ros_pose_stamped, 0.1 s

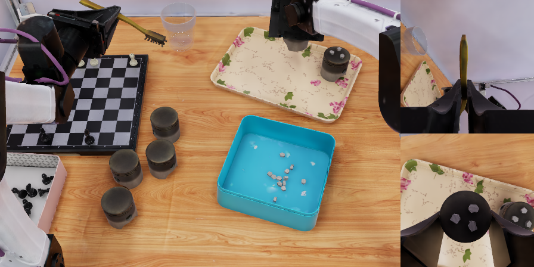R 560 -117 110, 79 -13 -60, -15 -99 2, 56. L 462 243 232, 98 -20 1, -4 -15 99, 7. Camera -245 9 765, 62 8 -78, 6 -100 -5
right_pose: {position: {x: 0.5596, y: -0.1172, z: 0.1095}, orientation: {x: 0.893, y: -0.063, z: 0.444, w: 0.042}}
right_gripper: {position: 0.0559}
left_pose: {position: {x: 0.4620, y: 0.2427, z: 0.2319}, orientation: {x: 0.575, y: 0.403, z: 0.491, w: 0.515}}
left_gripper: {position: 0.0068}

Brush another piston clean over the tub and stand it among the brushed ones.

right_pose: {position: {x: 0.5005, y: -0.0962, z: 0.1573}, orientation: {x: 0.889, y: 0.022, z: 0.457, w: -0.003}}
right_gripper: {position: 0.0395}
left_pose: {position: {x: 0.4620, y: 0.2428, z: 0.2321}, orientation: {x: 0.575, y: 0.403, z: 0.491, w: 0.515}}
left_gripper: {position: 0.0000}
